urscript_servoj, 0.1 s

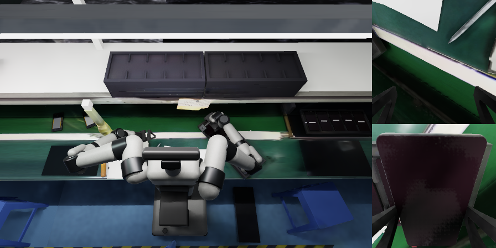R joints 1 51 -16 -121 -59 -10 -84, 410 -240 123, 10 -10 -99, 80 60 2, 77. L joints 2 82 -30 -122 -80 -32 -2, 311 190 129, 24 -57 -78, -2 80 -60, 89. Camera -199 -39 1317, 46 -1 -89, -1 -100 1
servoj([0.0211, 0.8962, -0.2812, -2.1057, -1.0225, -0.1788, -1.4669]) # right
rq_move(37) # right
servoj([0.0267, 1.4309, -0.5273, -2.1347, -1.3902, -0.5520, -0.0406]) # left
rq_move(4) # left

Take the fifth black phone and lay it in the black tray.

servoj([-0.0255, 0.8966, -0.3320, -2.0612, -1.0260, -0.1844, -1.4214]) # right
rq_move(74) # right
servoj([0.0362, 1.4462, -0.5260, -2.1384, -1.4227, -0.5220, -0.0428]) # left
rq_move(0) # left
